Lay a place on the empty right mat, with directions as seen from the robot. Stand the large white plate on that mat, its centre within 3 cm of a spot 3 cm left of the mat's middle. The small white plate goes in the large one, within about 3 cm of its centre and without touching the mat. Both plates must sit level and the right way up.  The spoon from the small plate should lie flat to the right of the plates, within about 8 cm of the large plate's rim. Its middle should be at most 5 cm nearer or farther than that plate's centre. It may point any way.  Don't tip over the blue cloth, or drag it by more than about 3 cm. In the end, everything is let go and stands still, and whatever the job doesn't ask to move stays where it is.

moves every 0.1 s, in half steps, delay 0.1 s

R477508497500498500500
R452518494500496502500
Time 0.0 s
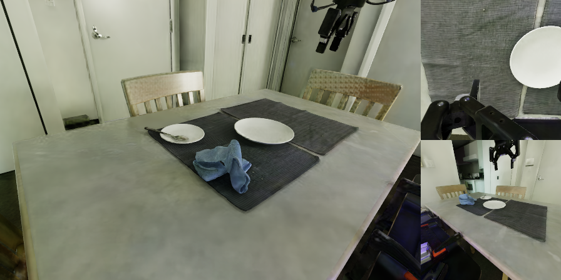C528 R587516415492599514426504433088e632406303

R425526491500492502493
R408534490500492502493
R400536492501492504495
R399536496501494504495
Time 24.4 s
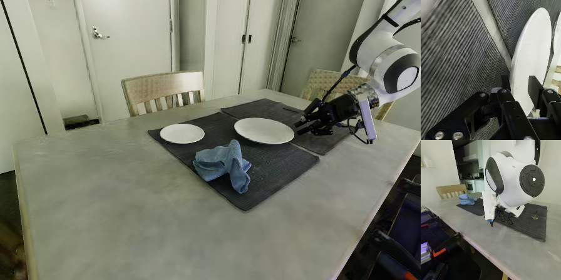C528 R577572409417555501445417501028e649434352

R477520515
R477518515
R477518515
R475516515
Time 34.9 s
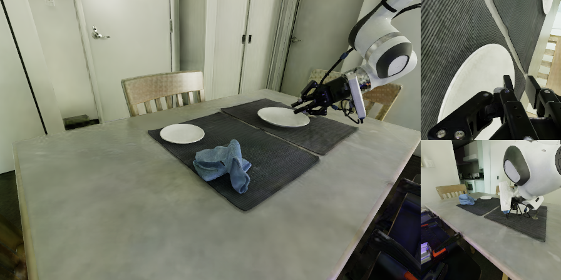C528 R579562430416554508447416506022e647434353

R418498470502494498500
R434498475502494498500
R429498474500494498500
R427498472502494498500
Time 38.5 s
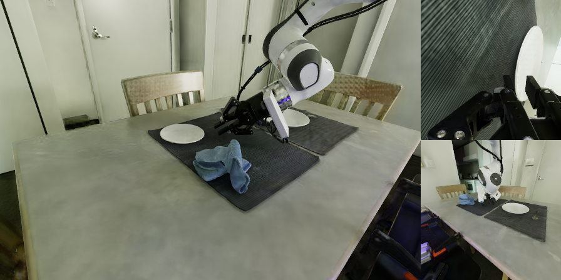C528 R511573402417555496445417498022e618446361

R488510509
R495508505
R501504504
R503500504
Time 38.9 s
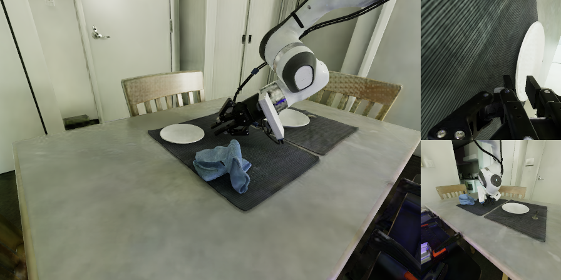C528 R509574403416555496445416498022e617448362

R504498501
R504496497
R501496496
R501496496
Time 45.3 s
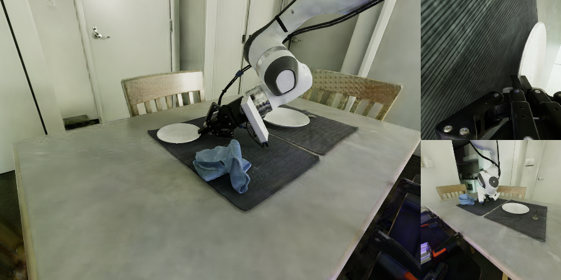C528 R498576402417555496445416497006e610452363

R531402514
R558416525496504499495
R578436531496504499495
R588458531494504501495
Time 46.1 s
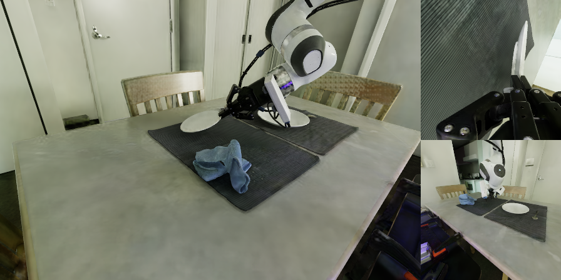C528 R515564410418557500443418497005e619440357

R554484524495502503496
R559482527495502503496
R561482528495502503496
R572484532495502503496
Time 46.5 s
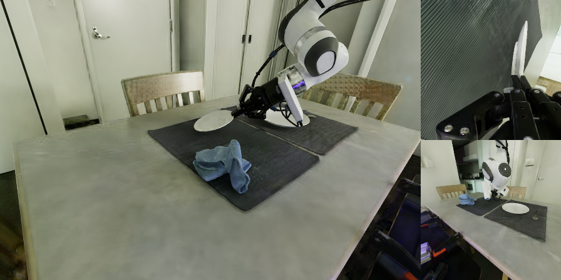C528 R526565414419558501442419498005e623438357

R554482526495502503496
R559482527493502504496
R563482528493502504496
R572484534492502502496
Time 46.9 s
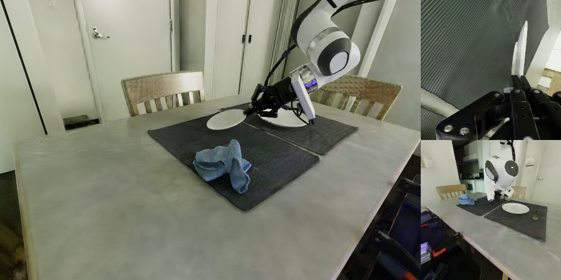C528 R536565419419559501441419498005e627436356

R555482528495502503496
R559482529495502503496
R561482528495502503496
R572484532495502503496
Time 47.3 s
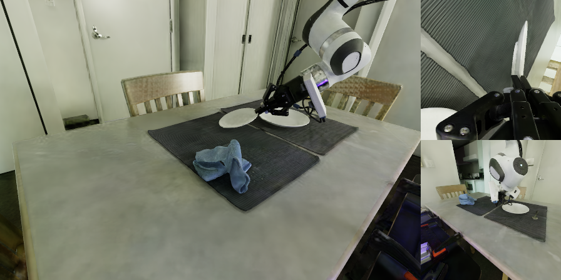C528 R547565423420560502440420499005e630435356

R552484526495502503496
R557484529495502503496
R559484531493502504496
R571484536493502504496
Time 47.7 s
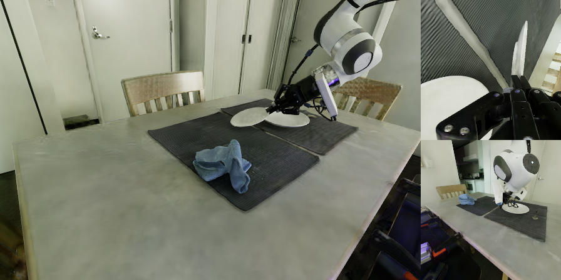C528 R559565428421561503439421500005e634435355

R552482534495502503496
R557482539495502503496
R559482541495502503496
R569484545495502503496
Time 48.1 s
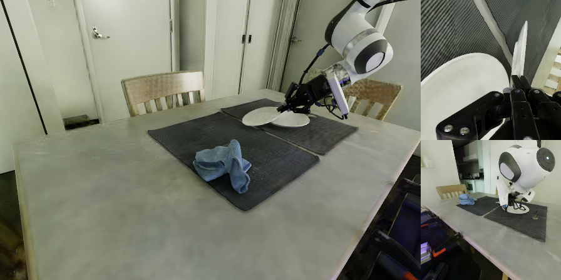C528 R568565431421562504438421501005e637434355

R551484539495502505496
R558486541495504503496
R566492544494504501496
R577496547494504501496
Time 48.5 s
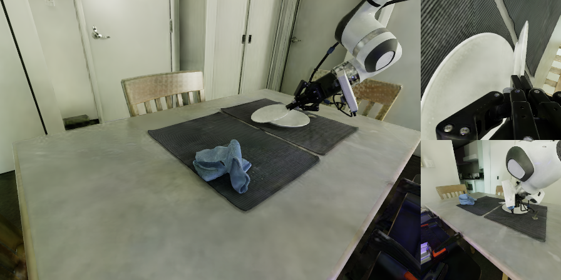C528 R577563435421561504439421501005e639434355

R579506547496504501496
R572514544494504501496
R553520538495502503496
R529530531495500503496
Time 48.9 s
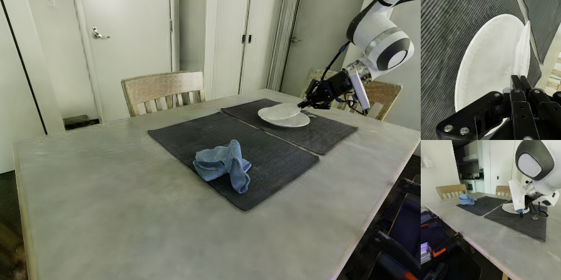C528 R591564440423563507437423502005e643435355

R512534526495500505496
R501536524495498505496
R501536522495498505496
R502534520497498505496
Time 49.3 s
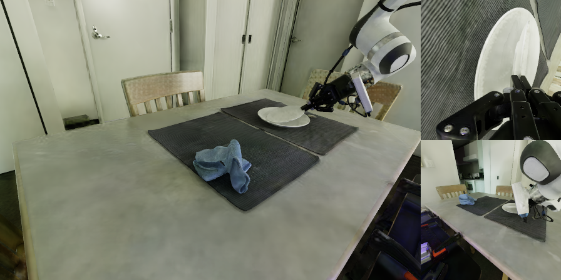C528 R593566442422563506437422503005e644438357

R501536516
R499536515
R497538515
R497540515
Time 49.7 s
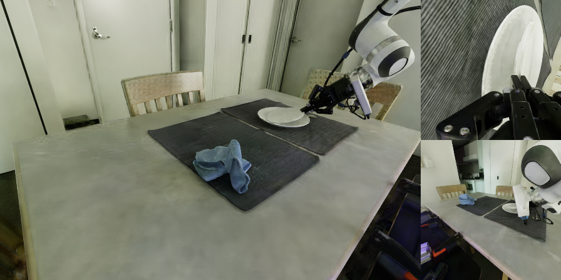C528 R594568442422562506438422504005e645440358

R497538515
R495534513
R495528513
R495524513
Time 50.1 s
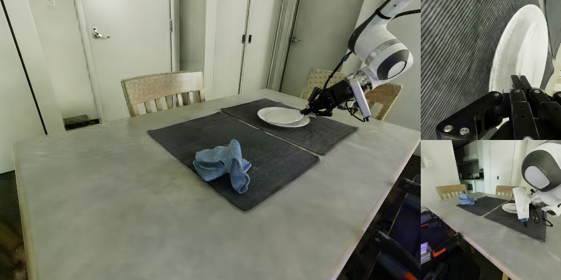C528 R594570442422562506438422505005e645441359

R495522513
R495522513
R494520511
R496516509498498500514
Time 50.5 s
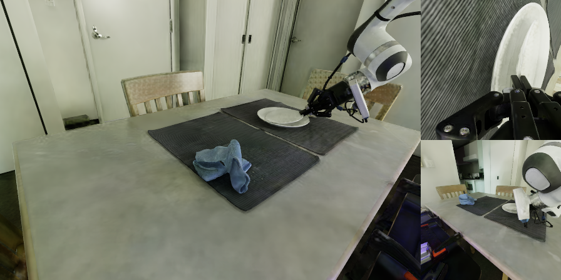C528 R594571443421561506439421504005e645442360

R499512504498498500508
R500506502500500498507
R500496502
R504492499
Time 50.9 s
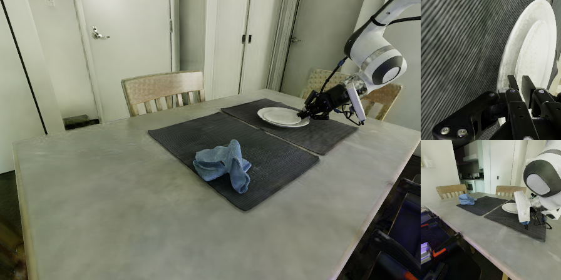C528 R593574444421561505439421504013e645445362

R506492499
R506492499
R506492499
R506492499
R504492497
R501494496
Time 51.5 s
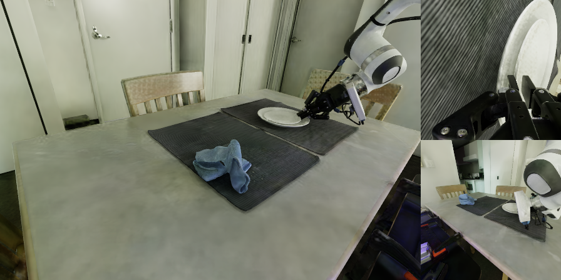C528 R593574444421561505439421503013e645445362

R499496494
R497496495
R497498496
R496498499
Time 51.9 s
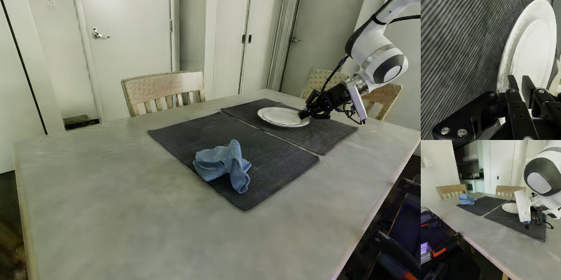C528 R594573444422562505438421504013e645444361

hold
R496498501
R496500503
R496500503
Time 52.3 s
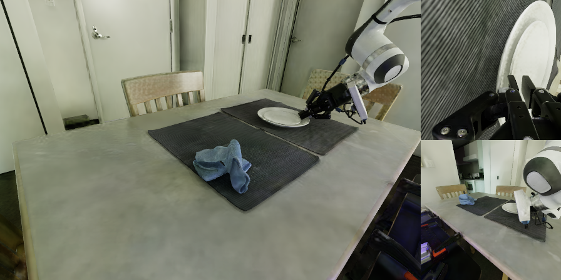C528 R594573444422562505438422504013e645444361

R496500503
hold
hold
hold
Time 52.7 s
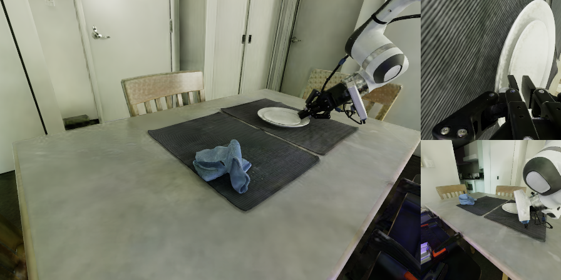C528 R593573444422562505438421504013e645444361

hold
R516484501
R533468499
R544438497
R552412493
R552382485
R553362479496494503500
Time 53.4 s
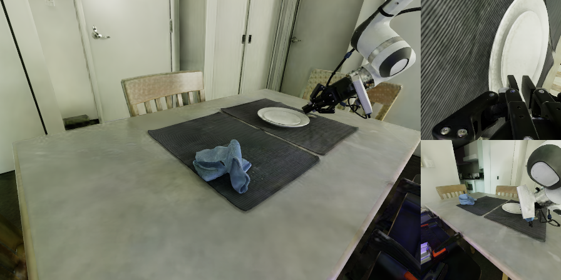C528 R598566446422562508438422505013e645440358

R545372472496492501527
R539390470494492501527
R524432468494492501540
R514468470494494501540
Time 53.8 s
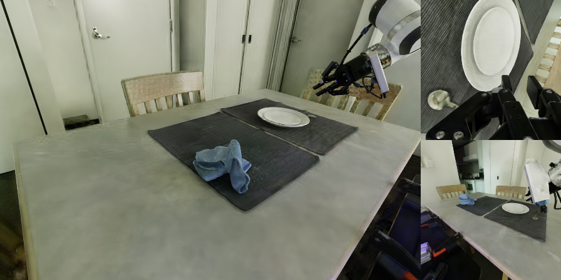C528 R604548447422562509438421504030e646431350

R509492474494494501540
R507502476494492501540
R508502480494492501535
R509500482496492501526
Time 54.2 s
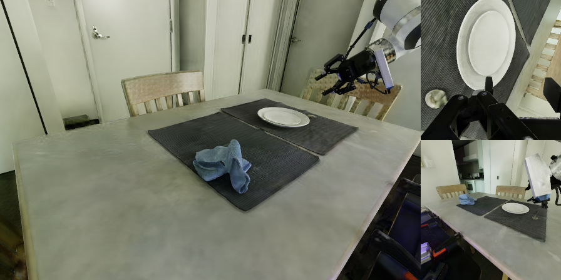C528 R604545445422562508438421504066e645428348

R510498488496494501517
R507498494498498500508
R504496499
hold
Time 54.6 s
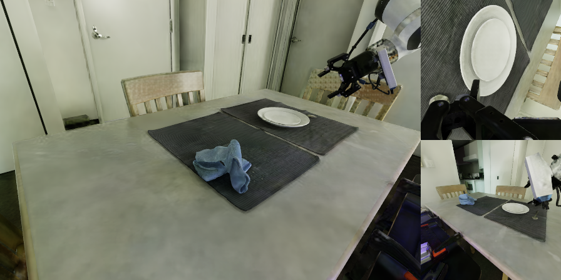C528 R605546443421562505438421504088e646428348

R498496502
R498498502
R498498502
hold
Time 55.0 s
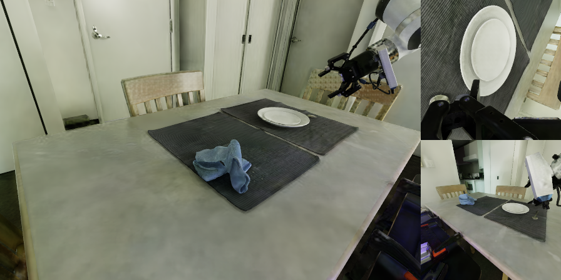C528 R605545443421562505439421504088e646428348

hold
hold
hold
hold
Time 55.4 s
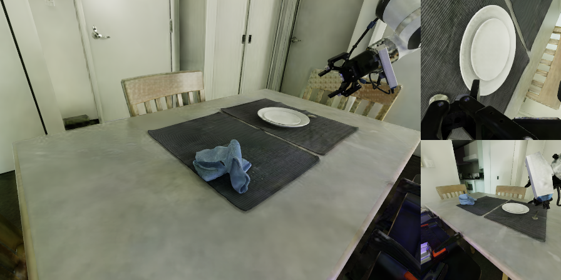C528 R606545443421562505438421504088e646428348

hold
hold
hold
hold
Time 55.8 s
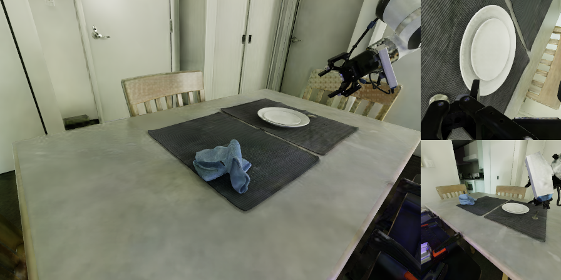C528 R605545443421562505438421504088e646428348

done
